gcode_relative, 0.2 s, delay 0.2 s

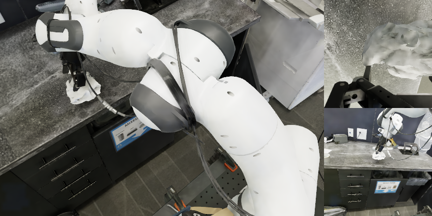R 695 203 109, 3 36 -93, -100 9 0, 88. Camera 6 334 942, 42 -32 -85, -61 -79 0

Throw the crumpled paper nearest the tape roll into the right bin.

G91 G1 X-1.0 Y-2.0 Z-4.6 A-0.2 B0.2 C2.1 S87.7
